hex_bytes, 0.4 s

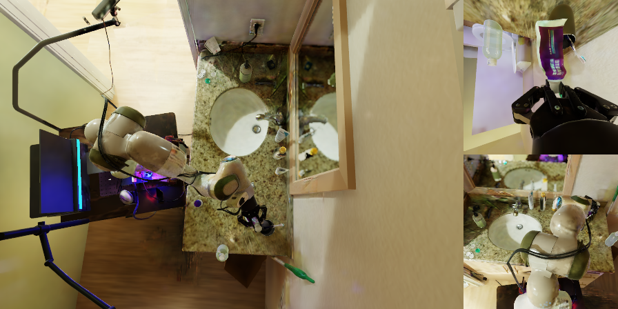R 115 1068 -118, 37 46 -81, 92 -8 38, 27. Camera 1311, 0 98 19, 100 0 0

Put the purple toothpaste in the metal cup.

6BA9B9A077D93F6853FFF
